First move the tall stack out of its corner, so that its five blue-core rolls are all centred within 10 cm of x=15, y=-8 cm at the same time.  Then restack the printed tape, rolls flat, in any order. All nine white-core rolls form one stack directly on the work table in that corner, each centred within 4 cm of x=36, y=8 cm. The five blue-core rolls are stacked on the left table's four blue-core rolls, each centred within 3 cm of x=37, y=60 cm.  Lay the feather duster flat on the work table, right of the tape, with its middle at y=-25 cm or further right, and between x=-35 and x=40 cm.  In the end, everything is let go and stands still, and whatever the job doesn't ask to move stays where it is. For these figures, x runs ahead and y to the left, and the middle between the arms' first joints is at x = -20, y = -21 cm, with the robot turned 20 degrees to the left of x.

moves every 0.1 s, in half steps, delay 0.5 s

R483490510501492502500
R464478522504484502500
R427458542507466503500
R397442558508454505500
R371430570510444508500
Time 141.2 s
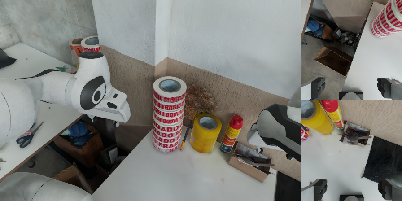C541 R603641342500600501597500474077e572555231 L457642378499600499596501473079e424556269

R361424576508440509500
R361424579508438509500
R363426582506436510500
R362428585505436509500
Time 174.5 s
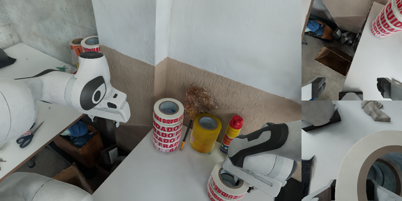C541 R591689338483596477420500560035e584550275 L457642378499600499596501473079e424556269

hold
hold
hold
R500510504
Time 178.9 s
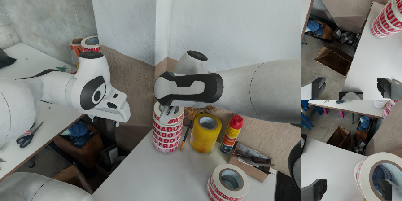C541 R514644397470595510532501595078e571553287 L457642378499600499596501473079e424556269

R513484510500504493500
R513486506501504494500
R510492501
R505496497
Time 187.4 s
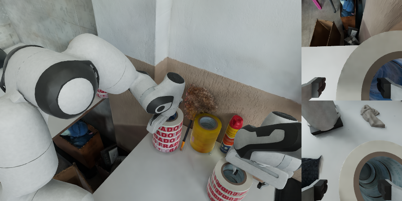C541 R591674340483596477419500559076e583549260 L512673403484598509560503580064e450555330

R503502489493502500500 L466442418502494496464
R503502489493502500500 L464450388503492498490
R504502491494502499500 L499464365503492498490
R504502495 L533474351503492498490
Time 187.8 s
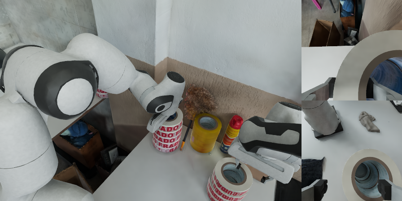C541 R590666339483596479419498559076e582549251 L512671403485598509559502580037e449555327

L562502349505488497490
L578526351505486497490
L569572375504484495490
L558612403501482494490
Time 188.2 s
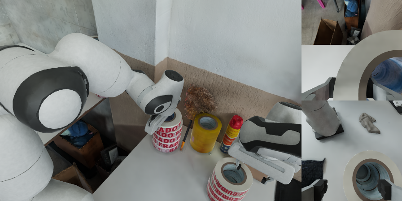C541 R591666338483596477420500560076e582549251 L510666389484598508556503583037e448551316

L546648434500484493490
L542672450498484492490
L540674461495484491490
L539664469495484491490
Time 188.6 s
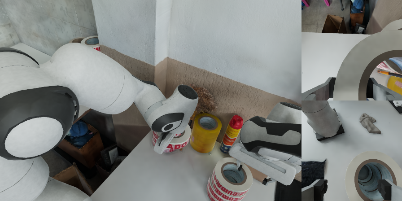C541 R591666338483596477420500560076e582549251 L520669369482598509552502585037e450551312

L536634482496488493490
L534606493499492494490
L529572501500496493490
L525548506502498492490
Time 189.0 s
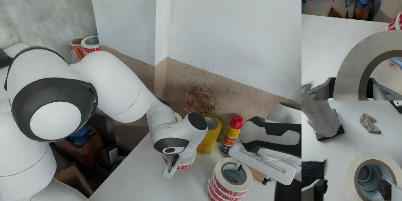C541 R591666338483596476420501560076e582549251 L525693358482598509546500589037e458557326

L520524506502498492490
L516508507503498493490
L515500505503500493490
L514498503503500493490
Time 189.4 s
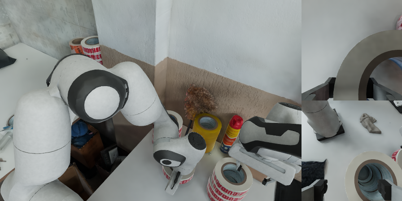C541 R591666337483596476420501560076e582549251 L526709356481598507543502590037e466565338

L513498502503500493490
L510498501503500493490
L508498502
L506498501
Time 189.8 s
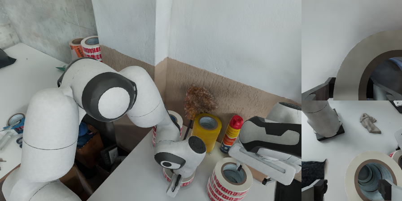C541 R591666338483596476420501560076e582549251 L527712356481598506542502591037e469568341

hold
hold
hold
L497496499
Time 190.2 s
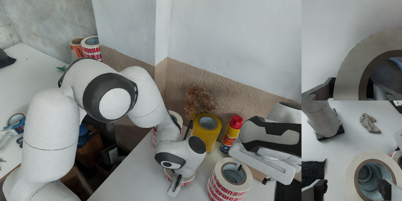C541 R591666338483596476420501560076e582549252 L529712356483598507542500591037e470568340

L497496499
L497496499
L497496499
L497496499
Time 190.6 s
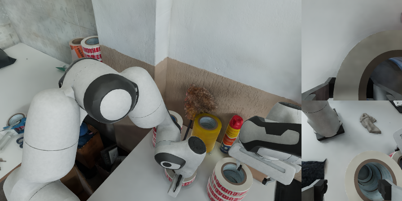C541 R591666338483596476420501560076e582549252 L529712357484598508542499591037e470568340

L497496499
hold
hold
L496498498
L496500498
L496500498
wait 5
L503510501
L503522501
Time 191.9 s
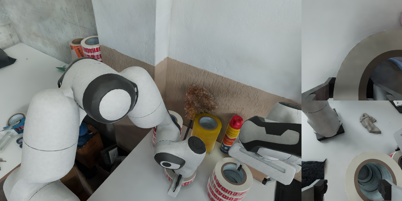C541 R591666338483596476420501560076e582549252 L529712356484598508542499591037e470568340

L503528501
L504536500
L506534499497500499540
L508528498497498499540
L510524501497498499540
L508522502497500499520
L508522502
L507522500
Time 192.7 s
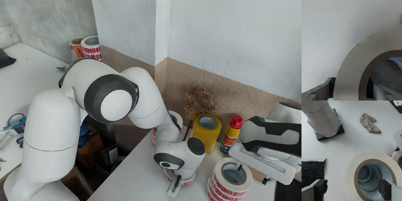C541 R591666338483596476420501560076e582549252 L528713356484598509543499590037e470568340

L507522500
L506520499
L504494500
L503466501
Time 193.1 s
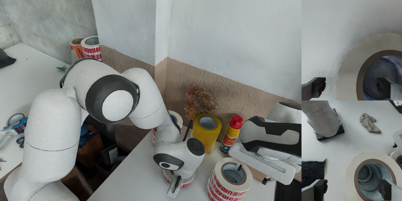C541 R591666338483596476420501560076e582549252 L529713356485598509542498591078e471569340

L500422504
L496384505
L479360531500504504500
L459350556501510506500
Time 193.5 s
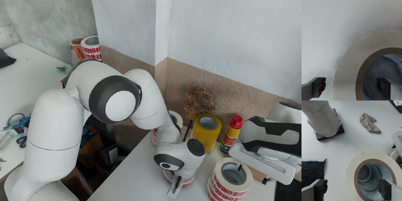C541 R591666338483596476420501560076e582549252 L529716356484598508542500591078e471570341

L442350578501512506500
L432354589501514506500
L429358591500516507500
L431360587500516507500
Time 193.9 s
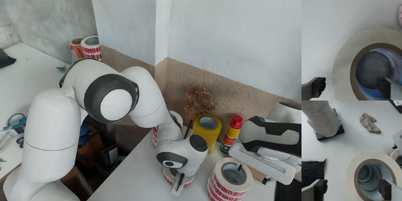C541 R591666338483596476420501560076e582549252 L533707358487599506542500591078e468566338

L438362583497518507500
L444366581497518507500
L439392573497516507500
L430420566496514505500
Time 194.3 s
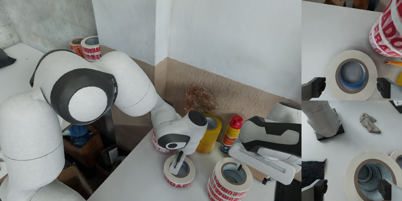C541 R591666338483596476420501560076e582549252 L529687374488599509547498588078e458558330

L425462558493514504500
L424492552491512505500
L448512541491510505500
L476522534492510502500
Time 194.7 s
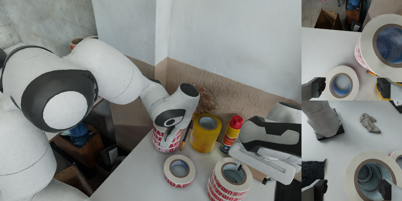C541 R591666338483596476420501560076e582549252 L522668389487598512553496585078e451553322

L495518519494508501500
L504512510496508500500
L501506502497506502500
L497500499498506501500
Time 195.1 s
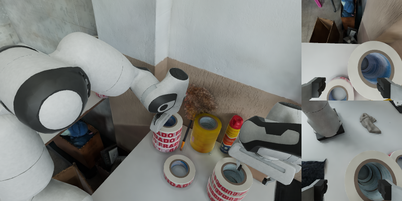C541 R591666338483596476420501560076e582549252 L513664400487598513557497582078e449553322

L496496498498506501500
L495496496
L495496496
L495496496
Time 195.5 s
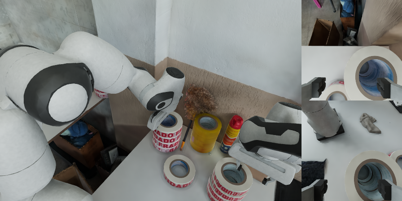C541 R591666338483596476420501560076e582549252 L513667403487598511558499581078e449554325

L495496496
L495496496
L496496493
L496496493
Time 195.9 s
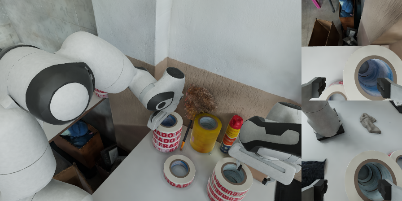C541 R591666338483596476420501560076e582549252 L513667403487598511560499580078e449554326

L496496493
L496496493
L496498493
L496500493
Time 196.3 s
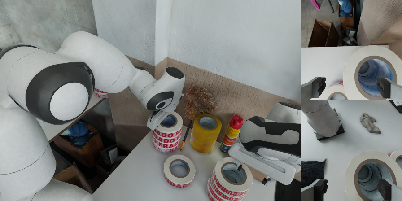C541 R591666338483596476420501560076e582549252 L513667403487599511561499580078e449554326

L497500495
L498500497
hold
hold
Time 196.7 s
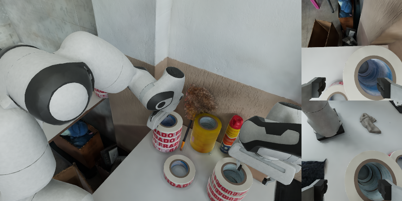C541 R591666338483596476420501560076e582549252 L513667403487598511561499579078e449554325

hold
hold
L503524501
L503546501
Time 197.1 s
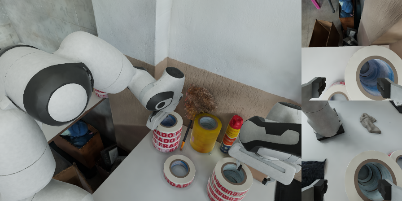C541 R591666338483596476420501560076e582549252 L512667403486598511560500580078e449553325

L506576501
L509600506
L511606510
L512602512
L513566513
L516532514
L516510514506498499460
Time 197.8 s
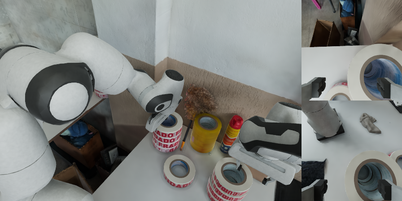C541 R591666338483596476420501560076e582549252 L511672401485598509561501579078e450555328

L517502516508498498460
L517502516508498498460
L513504513506498499460
L513506513506498499464
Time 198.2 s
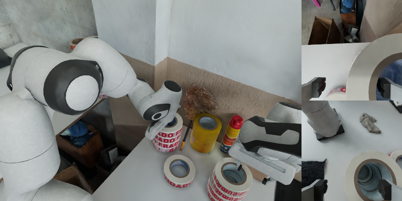C541 R591666338483596476420501560076e582549252 L510683401485599507561503579078e451557334

L513506513506498499464
L513506513506498499464
L509484511
L507462507
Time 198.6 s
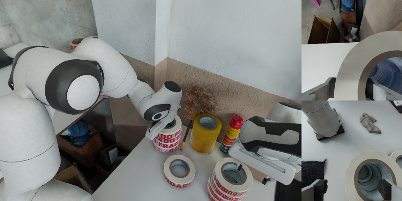C541 R591666338483596476420501560076e582549252 L511682401486599508561502579037e451558334

L490452487
L472444463500496500490
L462444427498492501490
L456448393498492501490
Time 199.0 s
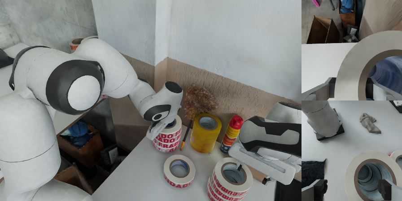C541 R591666338483596476420501560076e582549252 L512682402486598510560500580037e452557334

L485458366499492503490
L518468350499492503490
L551486342501490502490
L568502340501488502490
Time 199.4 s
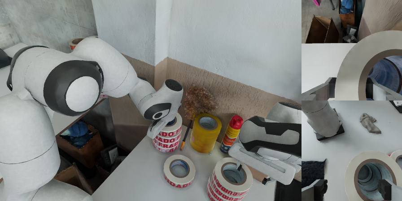C541 R591666338483596476420501560076e582549252 L511678399487599510557499582036e451555329

L568540355499484503490
L561572373499478503490
L545598409499478503490
L538616436498480501490
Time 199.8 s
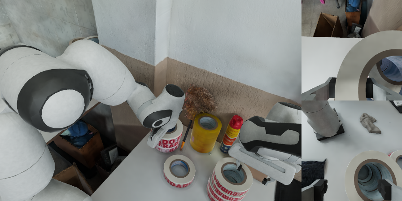C541 R591666338483596476420501560076e582549252 L516677379487599510554499584036e451553320

L526610465496486500490
L519596486494490499490
L516568499496494498490
L513544506
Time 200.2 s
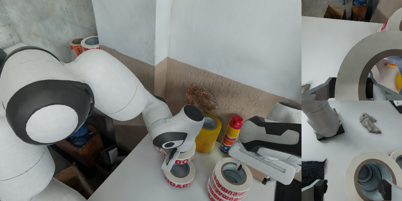C541 R591666338483596476420501560076e582549252 L525683361485598510548498588036e455554320

L511520507
L510504505
L510494505
L508492505
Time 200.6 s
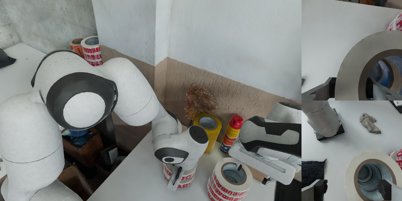C541 R591666338483596476420501560076e582549252 L528699356483598507543500590036e462559330

L505492504
L501494502
L498496501
L497496499
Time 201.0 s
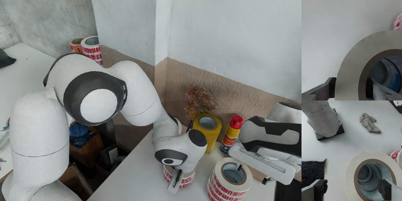C541 R591666338483596476420501560076e582549252 L528703356484598506542501591036e465562334

L497496499
L497496499
L497496499
L497496499
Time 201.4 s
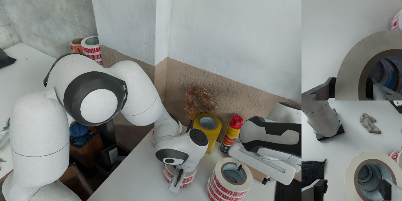C541 R591666338483596476420501560076e582549252 L529702357485599507542500591036e465562334

L497498499
L496498498
L496500498
L496500498
L496500498
L496500498
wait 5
L503508501
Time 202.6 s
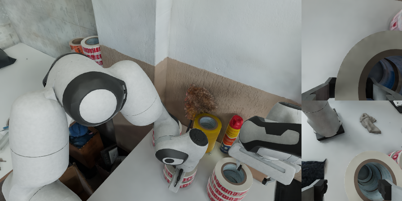C541 R591666338483596476420501560076e582549252 L529702356484598507542500591036e465562333

L504518500
L504522500
L506528499
L506528499498500501540
L507524500497500499540
L507520500497500499540
L506520501497500499521
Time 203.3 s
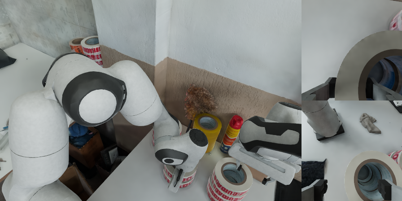C541 R591666338483596476420501560076e582549252 L529702357484598508542499591036e465562333

L504520502
L504520502
L504520500
L506520499
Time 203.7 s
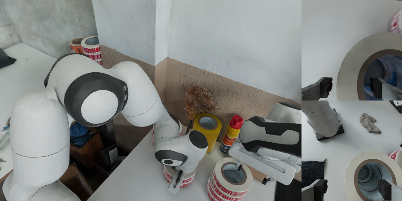C541 R591666338483596476420501560076e582549252 L529703356485598509543498590077e465562334

L506492499
L506464501
L502424503
L496392505
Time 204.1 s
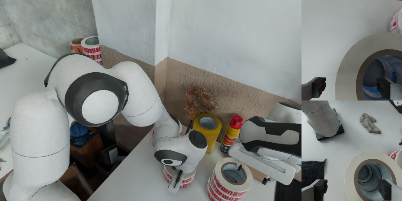C541 R591666338483596476420501560076e582549252 L529703357485598509543498590078e466563334

L479382531500504504500
L465386557500510504500
L448396591500514504500
L438406613498516504500
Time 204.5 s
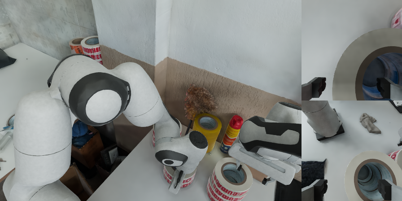C541 R591666338483596476420501560076e582549252 L531703356486599507542499591078e465562333

L435410627496518505500
L438410632495518503500
L432426622495520503500
L428440608494520501500
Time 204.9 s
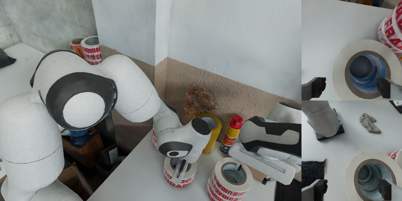C541 R591666338483596476420501560076e582549252 L530687366487599509545497589078e458557327

L425468584492518502500
L426490567492516502500
L454506547492514502500
L484516538493512500500
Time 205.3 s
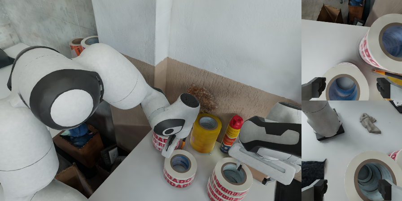C541 R591666338483596476420501560076e582549252 L522677388489599511552496585078e453555326

L502514522493510500500
L510510513494508499500
L506504506497506499500
L501498502498506501500
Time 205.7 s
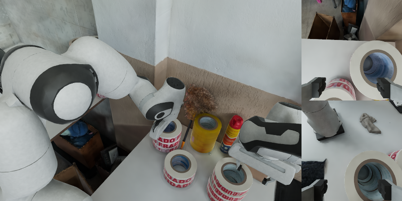C541 R591666338483596476420501560076e582549252 L512675400488599511557498582078e451555328

L498496501498506501500
L498494501
L497494499
L497496499
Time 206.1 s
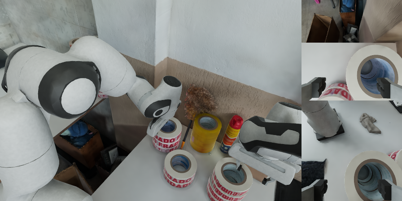C541 R591666338483596476420501560076e582549252 L513677402489599509558499581078e451556331

L496496498
L496496498
L498496497
L498498497
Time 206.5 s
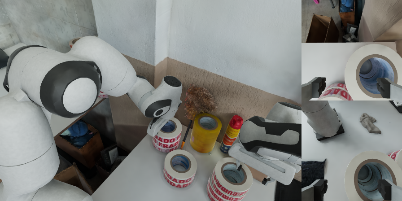C541 R591666338483596476420501560076e582549252 L513677403489599509560499580078e451556331

L499498494
L500498496
L498496497
L499496498
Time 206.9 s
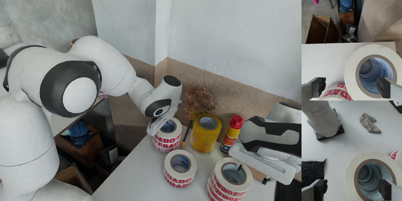C541 R591666338483596476420501560076e582549252 L513677403489599509560499580078e451556331

hold
hold
hold
hold
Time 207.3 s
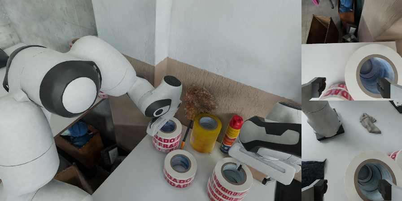C541 R591666338483596476420501560076e582549252 L513677402489599509561500580078e451556331

hold
hold
L500526500
L501550502
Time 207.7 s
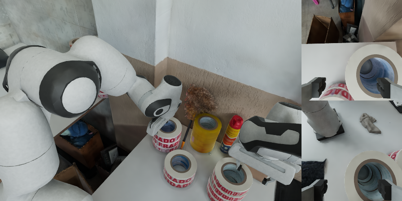C541 R591666338483596476420501560076e582549252 L512677402489599508560500580078e451556331

L501580502
L502606503
L506612506
L508608505
L510572505
L512534509505498497500
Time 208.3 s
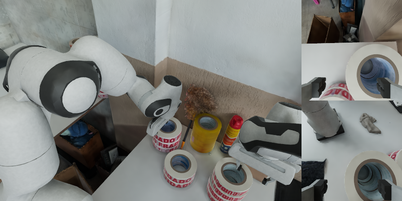C541 R591666338483596476420501560076e582549252 L512679402488599507560502580078e451557333

L515512512507500496460
L515504512508500498460
L512506509508500498460
L509508506506500499460
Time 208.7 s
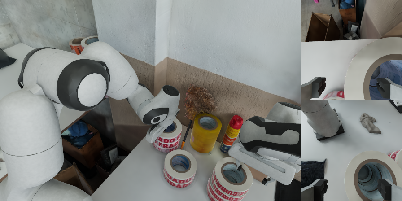C541 R591666338483596476420501560076e582549252 L511692401487599506560503580078e453561340

L508508505506500499464
L508508505506500499464
L508508505506498499464
L504486502
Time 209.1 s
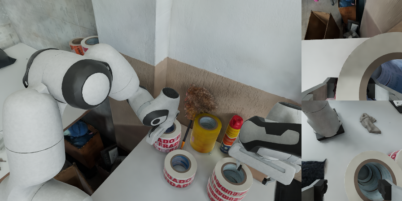C541 R591666338483596476420501560076e582549252 L512693402488599506560503580037e454562341

L500464500
L485452479501496497490
L469442458501492497490
L465440420499488498490
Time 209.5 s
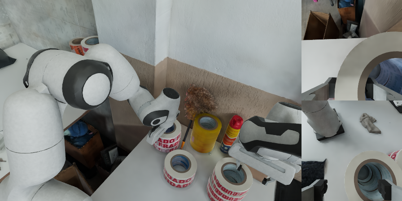C541 R591666338483596476420501560076e582549252 L512693402488599508560501580037e455562341

L463442391500484500490
L499450365500480500490
L534456352503476501490
L568462343503474501490
